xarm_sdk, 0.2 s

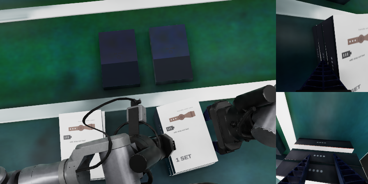R 293 -180 73, 9 29 -95, -98 -14 -14, 58. L 277 -59 73, 29 -37 -88, 2 -92 39, 0. Camera 139 16 1079, 27 -3 -96, -11 -99 0
right.set_servo_cartesian([293.1, -180.4, 72.9, -171.9, 15.6, -79.7])
right.set_gripper_position(473)
left.set_servo_cartesian([276.6, -59.0, 72.8, 156.0, -14.9, 7.7])
left.set_gripper_position(0)

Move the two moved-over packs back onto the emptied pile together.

right.set_servo_cartesian([291.7, -174.7, 64.4, -171.7, 16.7, -79.5])
right.set_gripper_position(469)
left.set_servo_cartesian([276.2, -65.5, 64.2, 155.0, -14.9, 8.0])
